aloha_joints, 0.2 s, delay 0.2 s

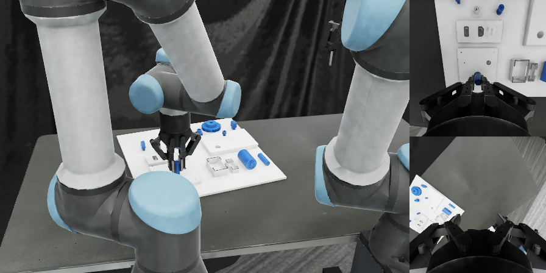R joints -204 -117 117 -89 -90 18, 322 -246 307, -1 0 -100, -67 -74 1, 85. L joints -212 -92 141 -139 -90 -40, 363 179 58, 1 0 -100, 14 -99 0, 15. Camera -603 313 661, 86 -19 -47, -21 -98 0
[-3.700, -1.604, 2.457, -2.428, -1.573, -0.700, 0.18, -3.557, -2.049, 2.038, -1.546, -1.570, 0.318, 1.00]

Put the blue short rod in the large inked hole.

[-3.700, -1.592, 2.461, -2.443, -1.572, -0.701, 0.00, -3.557, -2.049, 2.038, -1.546, -1.570, 0.318, 1.00]
